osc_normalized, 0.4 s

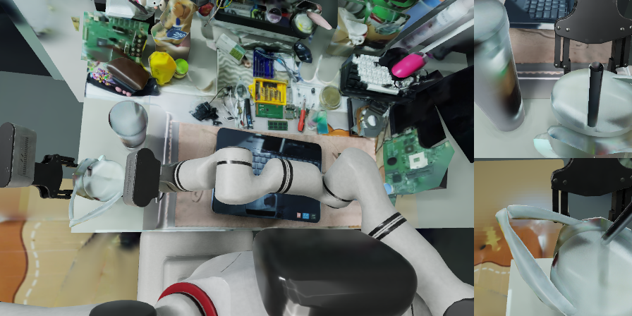R 211 263 125, 0 55 -83, 100 0 0, 50. L 216 377 127, 2 -56 -83, -100 -2 -1, 49. Camera 141 207 855, 19 -26 -95, 1 -96 27

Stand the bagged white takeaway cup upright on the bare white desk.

[-0.002, -0.005, -0.071, -0.003, -0.002, 0.002, -0.57, -0.001, -0.004, -0.066, 0.000, 0.000, 0.000, -0.56]
